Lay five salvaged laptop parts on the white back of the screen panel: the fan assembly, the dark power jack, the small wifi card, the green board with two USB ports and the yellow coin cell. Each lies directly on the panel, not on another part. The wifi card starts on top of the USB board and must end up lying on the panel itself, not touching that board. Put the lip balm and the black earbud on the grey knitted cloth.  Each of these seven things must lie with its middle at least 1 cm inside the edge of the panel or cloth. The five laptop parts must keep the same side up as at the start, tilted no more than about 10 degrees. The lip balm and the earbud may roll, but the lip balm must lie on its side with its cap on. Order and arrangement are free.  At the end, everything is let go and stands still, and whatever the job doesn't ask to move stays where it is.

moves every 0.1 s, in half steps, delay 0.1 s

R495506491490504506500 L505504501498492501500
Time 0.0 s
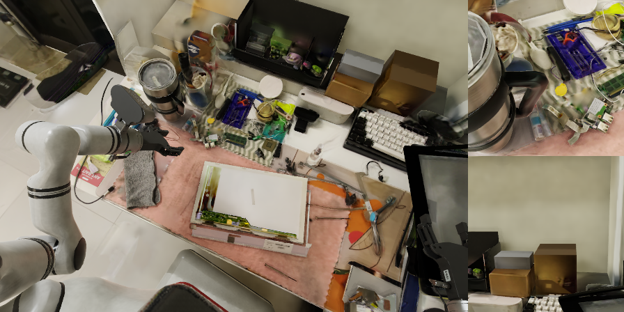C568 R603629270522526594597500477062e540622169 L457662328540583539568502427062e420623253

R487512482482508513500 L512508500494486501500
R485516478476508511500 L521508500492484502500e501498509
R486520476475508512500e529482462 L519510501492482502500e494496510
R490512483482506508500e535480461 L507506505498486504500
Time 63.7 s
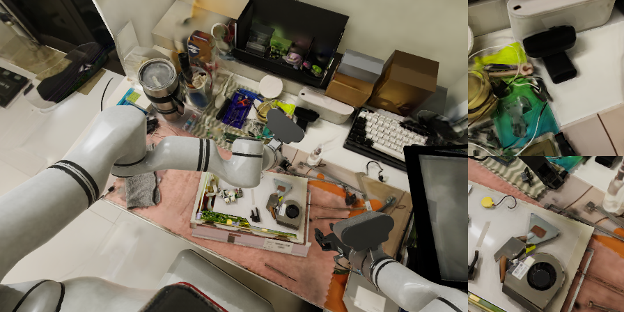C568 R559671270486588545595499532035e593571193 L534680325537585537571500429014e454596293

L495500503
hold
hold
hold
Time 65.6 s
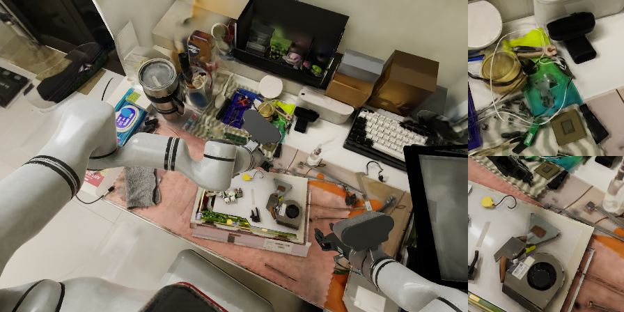C568 R559671270486588545595499532035e593571193 L521678322537586536571500429014e440596297

L473496497
L473498497
L473498497
L468498497
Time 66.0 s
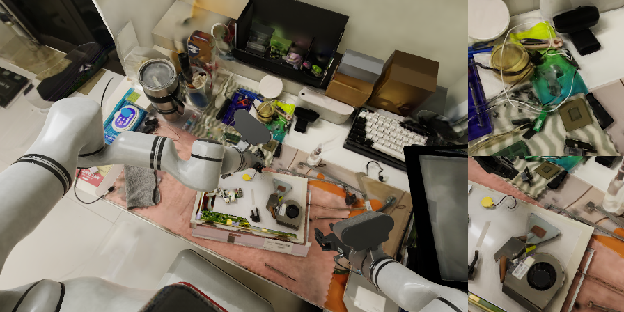C568 R559671270486588545595499532035e593571193 L516677321537586536571500429014e434596297

L470496496
L470496496
L473498497e477508492
L473498497e477508492
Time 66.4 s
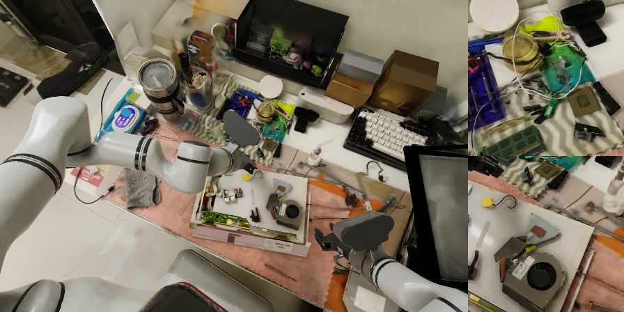C568 R559671270486588545595499532035e593571193 L510677320536586536570500429014e429596297

L472498495
L472496495
L470498496499498503490
L470498496
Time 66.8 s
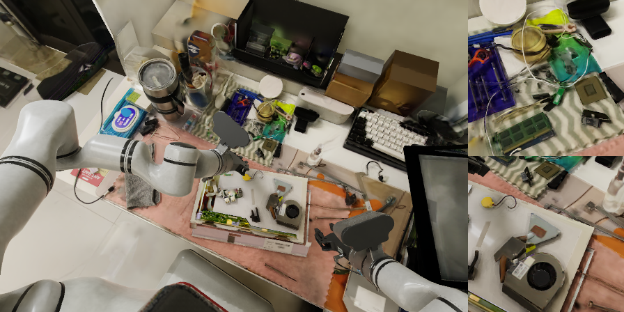C568 R559671270486588545595499532035e593571193 L505676319536586536571500430014e423596296

L474498494
L472500495
L472498495
L470498496
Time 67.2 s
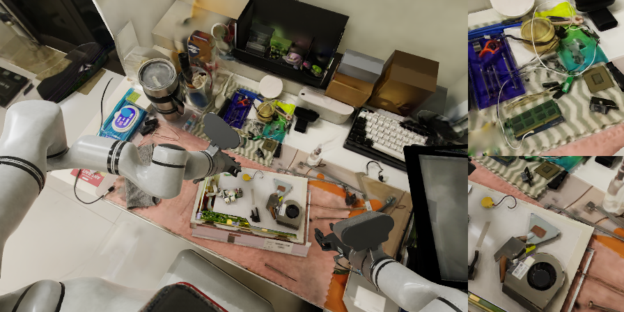C568 R559671270486588545595499532035e593571193 L499675317535586536571500430014e418596295

L470498496
L470498496
L474498494
L475500496
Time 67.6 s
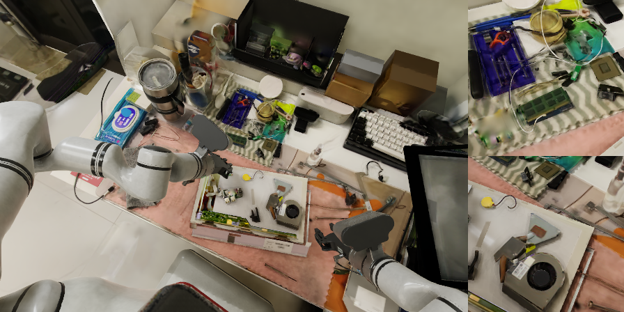C568 R559671270486588545595499532035e593571193 L493675316535586536571500430014e413594294

L474500494
L472498495
L472498495
L472500495498500501490e472500484
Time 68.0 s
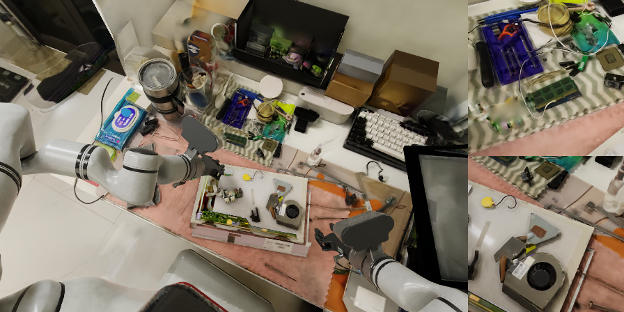C568 R559671270486588545595499532035e593571193 L488675315535586536571500430014e407593292

L474500494e475502484
L475500493
L474500494
L472500495
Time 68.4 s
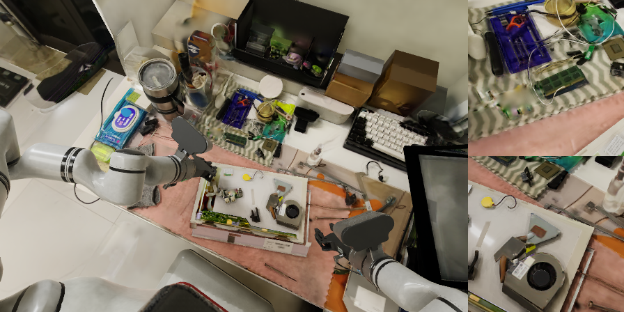C568 R559671270486588545595499532035e593571193 L482675314535587535571500430014e402593289

L471500494
L471500494
L474500494
L474502494
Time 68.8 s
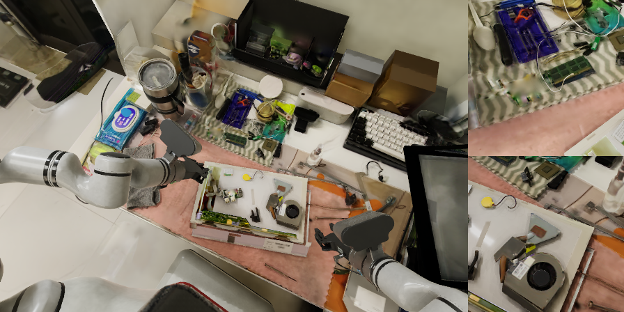C568 R559671270486588545595499532035e593571193 L476675313535587535571500430014e396591286

L474500494
L472502495
L472502495499500503490
L471502494
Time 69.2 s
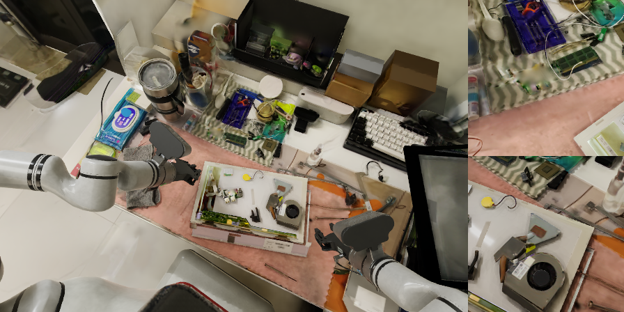C568 R559671270486588545595499532035e593571193 L471675311534587535571500430014e391588283

L475500493e475498473
L474502494e473498469
L474506492
L473504493
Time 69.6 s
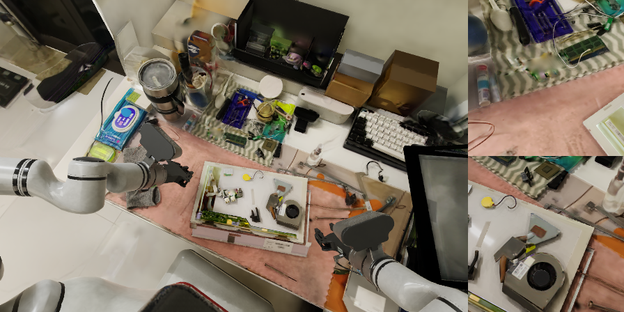C568 R559671270486588545595499532035e593571193 L465676310534587535571500430014e387587279

L471504494
L474504494
L475504493
L475504493
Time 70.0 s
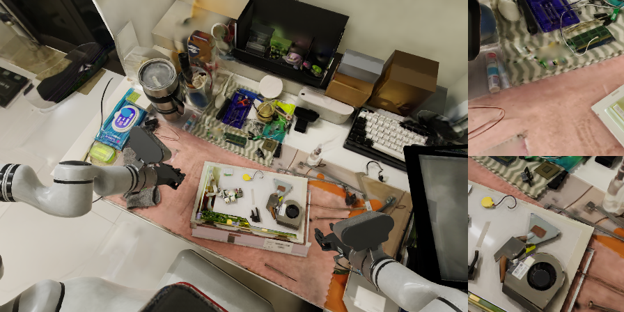C568 R559671270486588545595499532035e593571193 L460677309534587535571501430014e383584275

L474504494
L472504495498502501490e479494468
L469506495e480496465
L472508491
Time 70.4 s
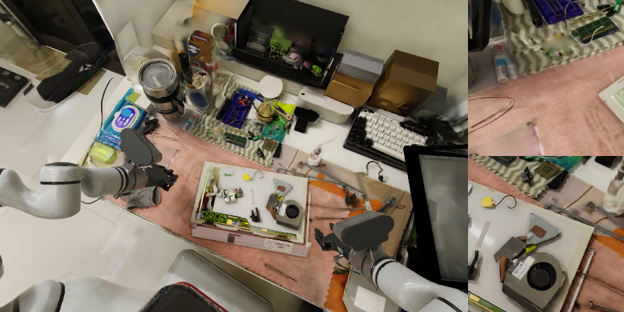C568 R559671270486588545595499532035e593571193 L454677308534588534570501429014e379582270

L474506492
L475504496
L472504495
L470506496e486492471
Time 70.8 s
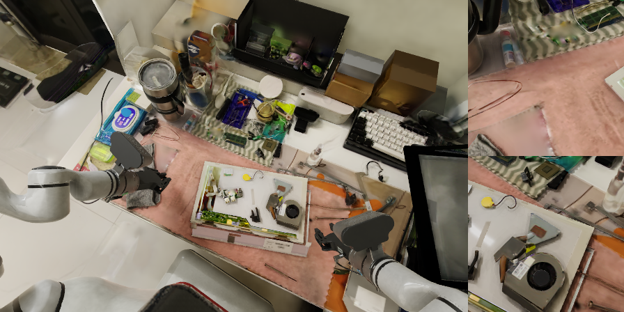C568 R559671270486588545595499532035e593571193 L449678306534588534571500429014e376579266

L472506495e487494470
L474506492
L475504493
L476504498
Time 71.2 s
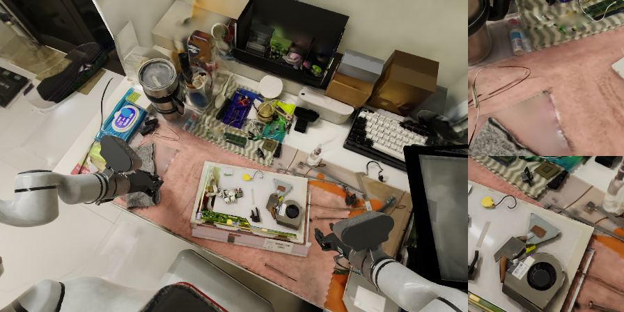C568 R559671270486588545595499532035e593571193 L443680305534588534571500429014e374577261

L478506499
L480506498
L482504497
L485504497498500501490
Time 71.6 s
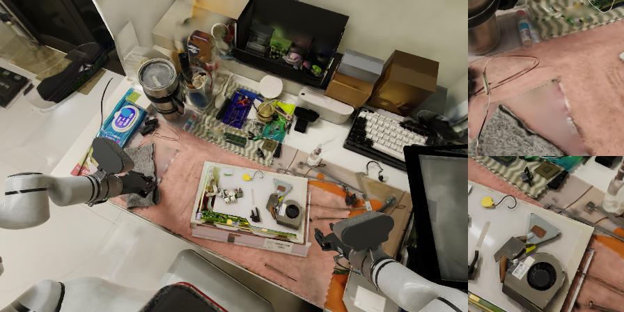C568 R559671270486588545595499532035e593571193 L439681304534588534571500429014e373575259

L486504496e497502483
L487504498e496504481
L490506494
L494502497
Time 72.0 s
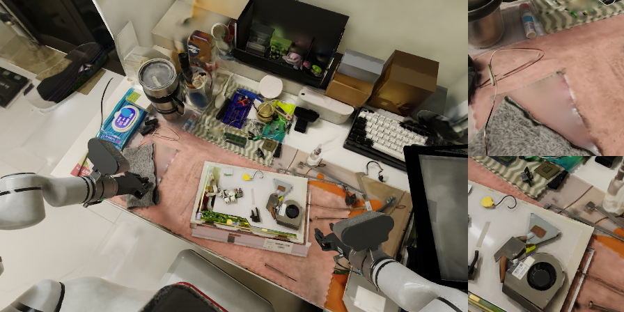C568 R559671270486588545595499532035e593571193 L436682303533588533571500429014e372574257

L497504499
L497508499
L498508501
L500508500
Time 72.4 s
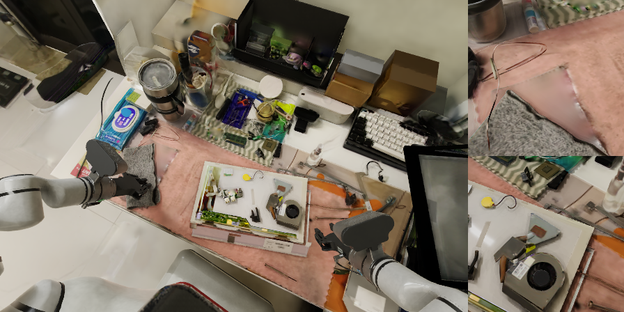C568 R559671270486588545595499532035e593571193 L435683303533588533571500429014e372574256

L500508500
L503506501
L502508499
L502508499e501512490
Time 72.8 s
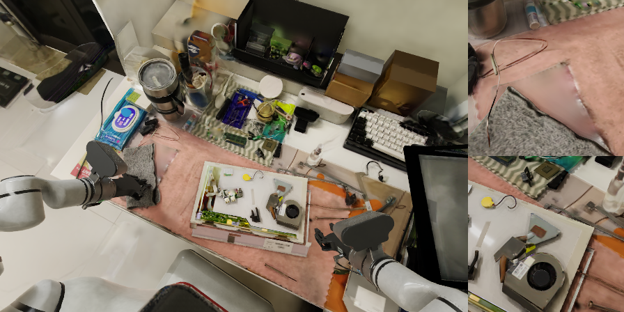C568 R559671270486588545595499532035e593571193 L435684303533588533571500429014e372575256

L502508499
L500508500
L501508502
L502504499
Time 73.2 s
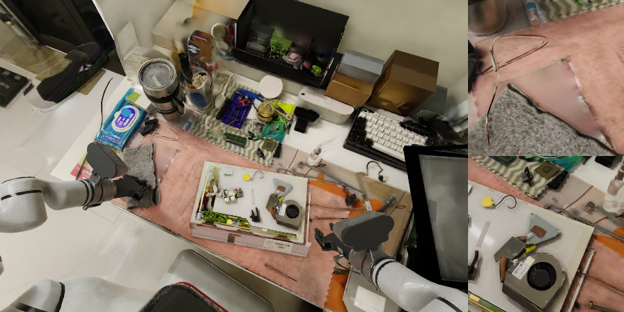C568 R559671270486588545595499532035e593571193 L434686303533588533571500429014e373577255

L503500501500500500514
L504500502502500499514
L504500502502500499511
hold
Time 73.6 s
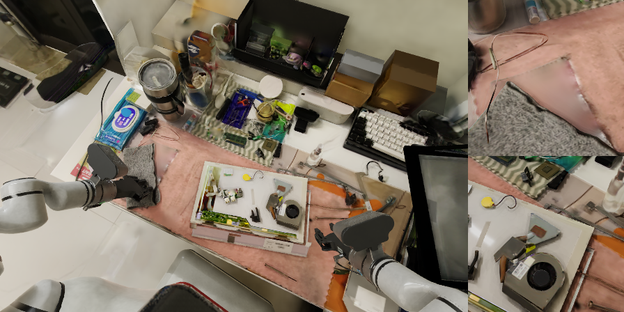C568 R559671270486588545595499532035e593571193 L434686303533588534571500429027e373577254

hold
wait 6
L501482506502498499500
L504466511502498496500
L511458531509496492500
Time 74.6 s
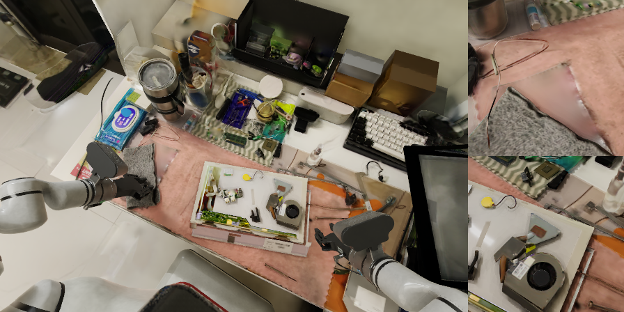C568 R559671270486588545595499532035e593571193 L436683304534587535571500430027e372577253

L517456550516492488500
L525460552519490485500
L525466548516490484500
L520486535512492489500
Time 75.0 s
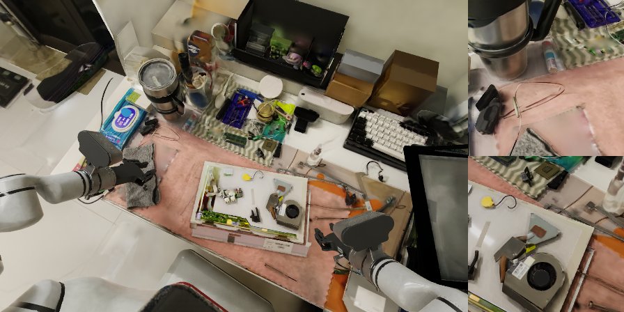C568 R559671270486588545595499532035e593571193 L439674315539578548576502435027e372579249

L516502528509496492500e511538480
L515508522507496492500
L514506524506494490500
L511504519504496495500
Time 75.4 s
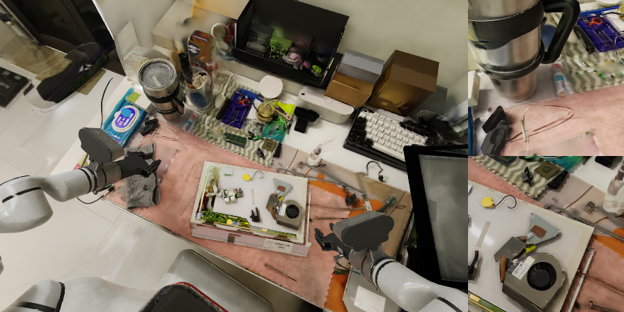C568 R559671270486588545595499532035e593571193 L441675321542573554578502438027e374585245

L514504520506498494500
L517506525508498493500
L515508526508496493500
L519506526508498493500e521538488
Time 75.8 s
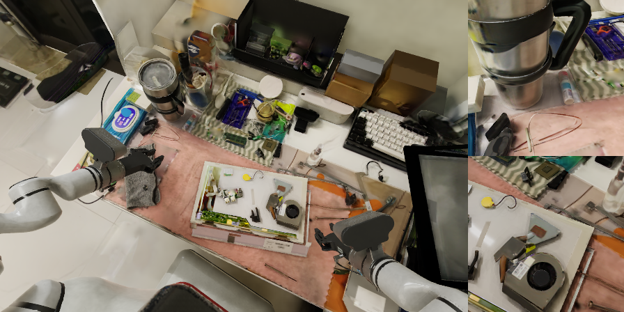C568 R559671270486588545595499532035e593571193 L443676326542569558580502440027e377591244

L518508524508498493500
L519506521506494490500
L517506522507496492500
L517506525508498493500
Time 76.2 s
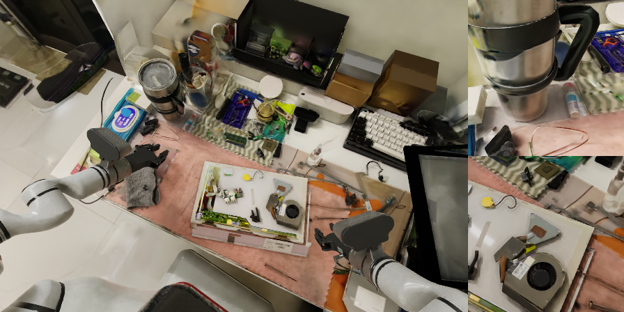C568 R559671270486588545595499532035e593571193 L445678330544564563581502442027e381597242

L518506527508498493500
L517504525508498493500
L515504522506498494500
L514504520504498495500
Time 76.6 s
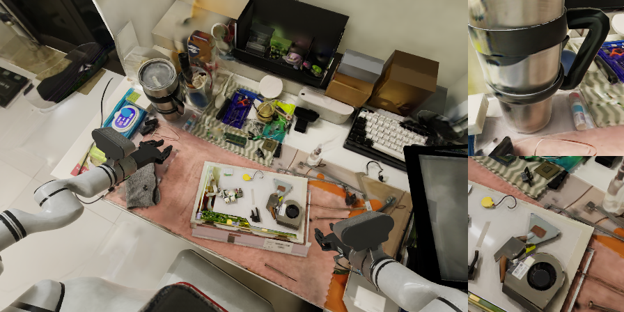C568 R559671270486588545595499532035e593571193 L447680335545560566582501443027e384601243

L513502518504498495500
L511500512
L510500510504500495500
L510500513505498497500
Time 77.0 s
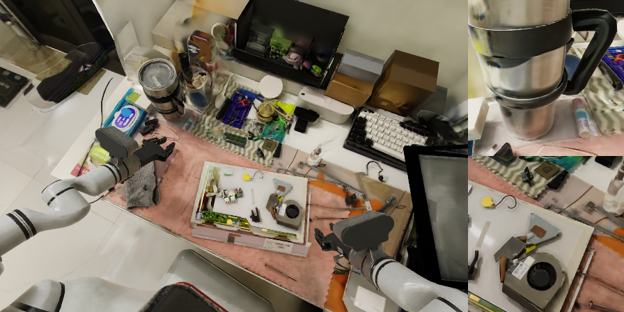C568 R559671270486588545595499532035e593571193 L449681338545557569583501444027e386604243

L509502511503498498500
L510502510502500496500
L509502511502500496500
L510502510
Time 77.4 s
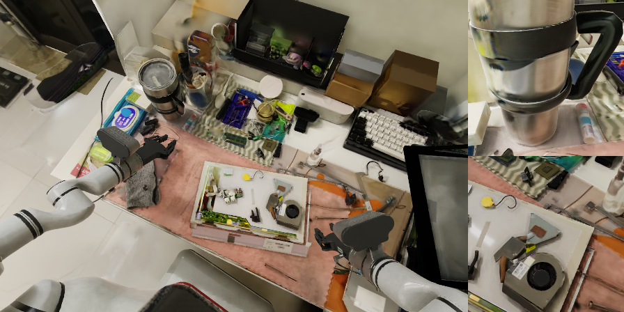C568 R559671270486588545595499532035e593571193 L449682340545555570584501445027e388606243

L509502508502500496500
L507500508503498498500
L508500507503498498500
L508502507
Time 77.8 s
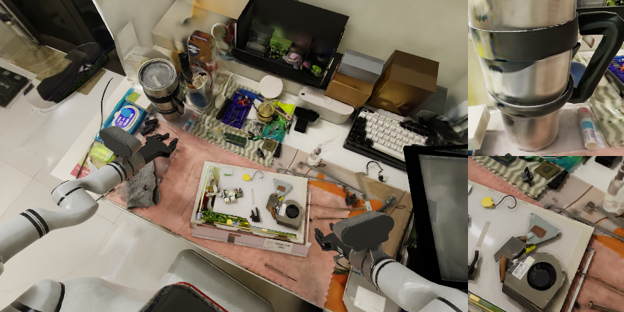C568 R559671270486588545595499532035e593571193 L451682341545553572584501446027e390608244

L505502509502500496500
L509498511
L508500507
L510500506502500496500
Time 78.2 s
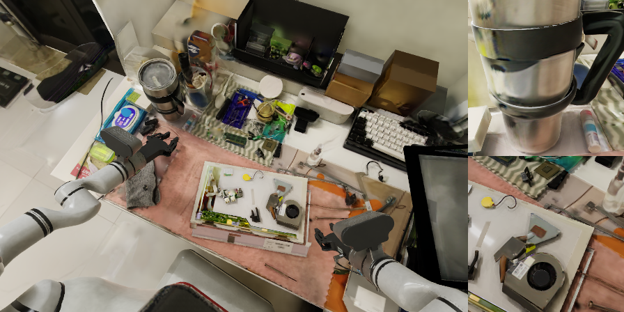C568 R559671270486588545595499532035e593571193 L451683343545552572585501447027e391609245

L509502508
L508502507
L507496505
L504498502
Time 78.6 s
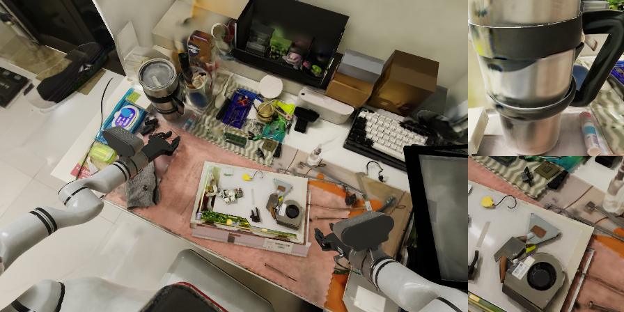C568 R559671270486588545595499532035e593571193 L452683344546551573585500447027e392610245

L502498503
L504498502
L504496502
hold
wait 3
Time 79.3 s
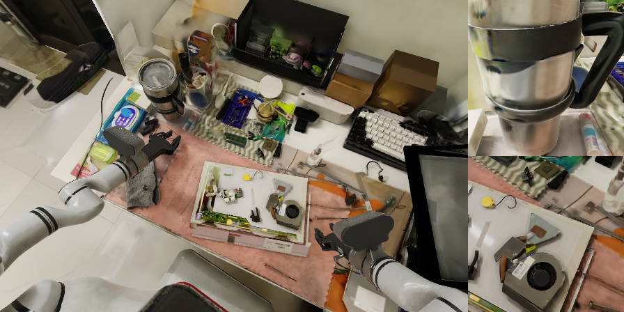C568 R559671270486588545595499532035e593571193 L452683344546550573585500447027e393610246

L506502510
L512506521502498499500
L516508523
L519508521
L513504515
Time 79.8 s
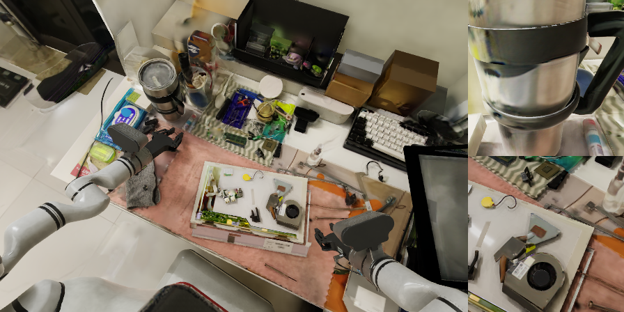C568 R559671270486588545595499532035e593571193 L454684349546550574585500447027e395612249

L512506516
L513510518
L511506515
L511508512
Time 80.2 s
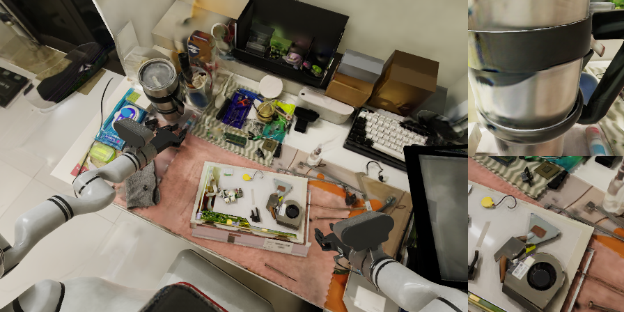C568 R559671270486588545595499532035e593571193 L456685352546550574585500447027e397613253

L511510515
L517508518
L514510517
L509506508500500500480
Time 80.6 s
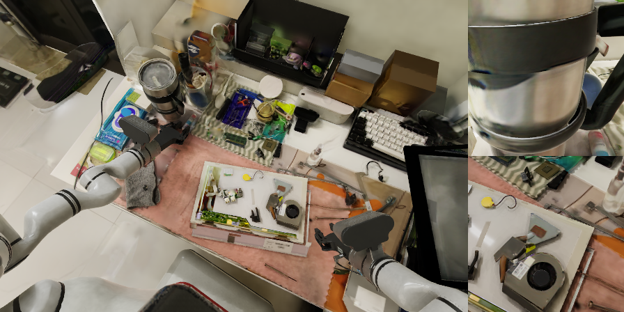C568 R559671270486588545595499532035e593571193 L458687356546550574585500448027e400614255

L505502501500500500480
L502502499500500500488
L502502499500500500493
L502502499500500500493
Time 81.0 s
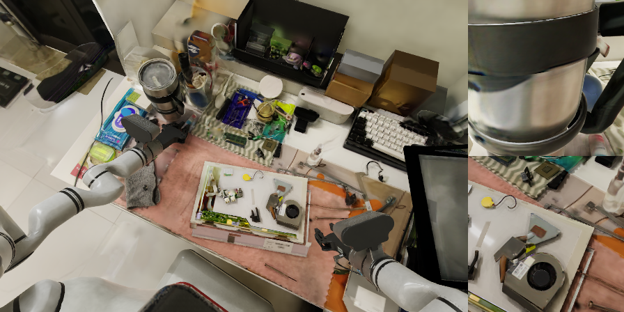C568 R559671270486588545595499532035e593571193 L459687356546549574585500448014e400614256

L502502499500502500493
L499494498e490494503
L496484498
L485476486
L473476474
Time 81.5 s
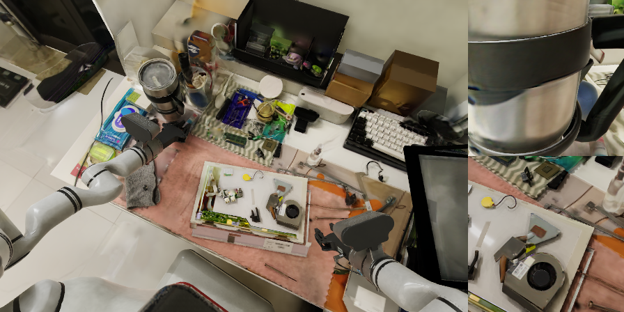C568 R559671270486588545595499532035e593571193 L460684355547549574584500446014e398613255

L463474468
L461472465
L473486477
L486502492
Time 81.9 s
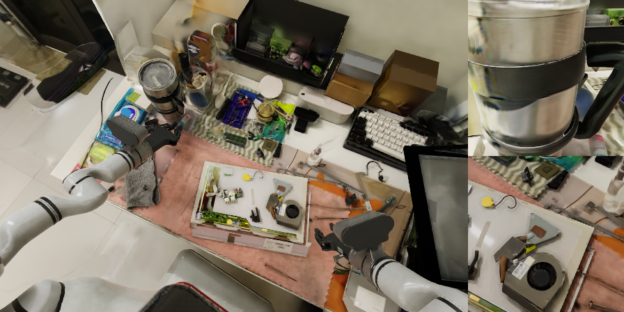C568 R559671270486588545595499532035e593571193 L454679349546549574585500447014e393610249

hold
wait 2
L493502488
L485500478
L479502475
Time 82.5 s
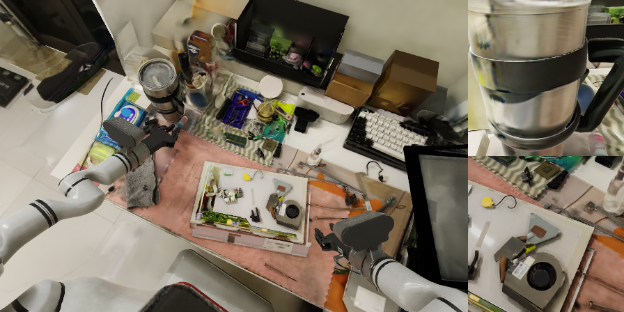C568 R559671270486588545595499532035e593571193 L453679347546549574585500447014e391609247

L478502478
L480502477
L479502475
L479502475
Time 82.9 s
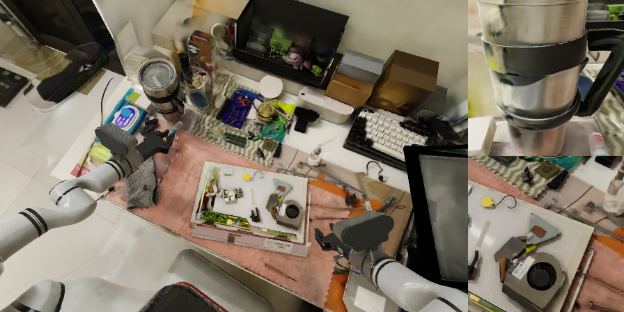C568 R559671270486588545595499532035e593571193 L449679342546549574585500447014e389607243

L480500477
L482500476
L482502476
L484502479
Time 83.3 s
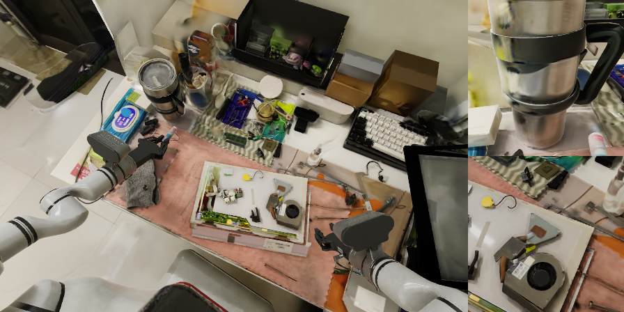C568 R559671270486588545595499532035e593571193 L445679338546549574585500447014e387604240

L484500479
L483500478
L480502477
L480500477
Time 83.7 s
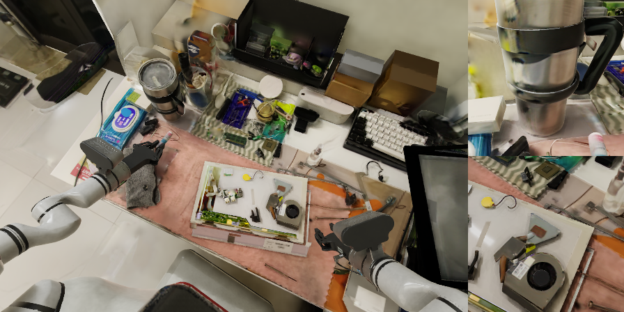C568 R559671270486588545595499532035e593571193 L442679334546549574585500447014e385602237

L479502475
L484502479
L484502479
L483500478
